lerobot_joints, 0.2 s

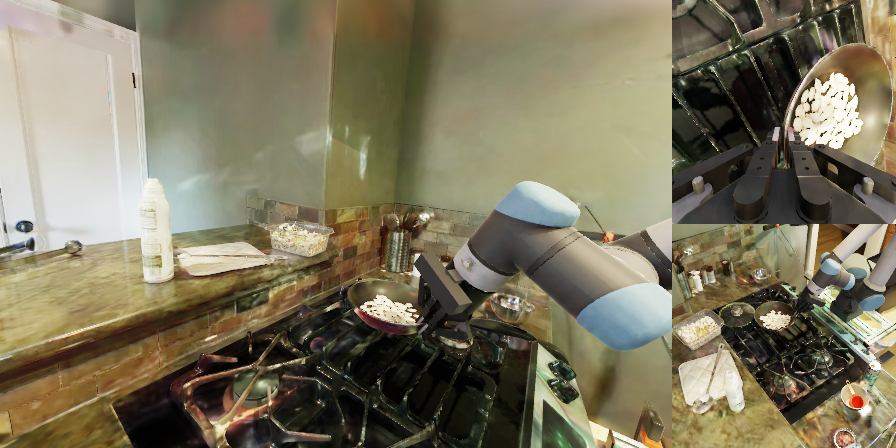R joints -196 -106 149 -164 -94 -82, 400 5 146, 47 -21 -86, 77 -37 51, 6. Camera 258 483 414, 60 -78 -19, -78 -62 7
{"j1.pos": -196.4, "j2.pos": -105.9, "j3.pos": 148.9, "j4.pos": -163.7, "j5.pos": -93.8, "j6.pos": -81.9, "grip.pos": 7}

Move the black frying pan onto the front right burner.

{"j1.pos": -198.8, "j2.pos": -108.4, "j3.pos": 145.4, "j4.pos": -157.2, "j5.pos": -97.9, "j6.pos": -75.0, "grip.pos": 0}
